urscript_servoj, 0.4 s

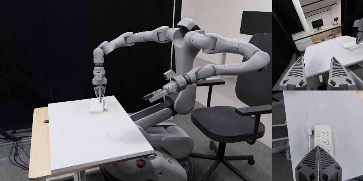R joints -7 -50 -86 -95 26 -53 59, 556 -164 45, 7 26 -96, 97 -26 0, 0. L joints 168 44 -23 -166 -26 19 34, 364 250 185, 94 -2 -35, -12 -96 -27, 119. Camera 867 1419 701, -32 -88 -34, -94 35 0
servoj([-0.1254, -0.8759, -1.5015, -1.6499, 0.4467, -0.9283, 1.0217]) # right
rq_move(255) # right
servoj([2.9293, 0.7746, -0.4075, -2.9006, -0.4608, 0.3264, 0.5852]) # left
rq_move(2) # left

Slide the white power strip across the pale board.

servoj([-0.1315, -0.8734, -1.5030, -1.6427, 0.4465, -0.9206, 1.0168]) # right
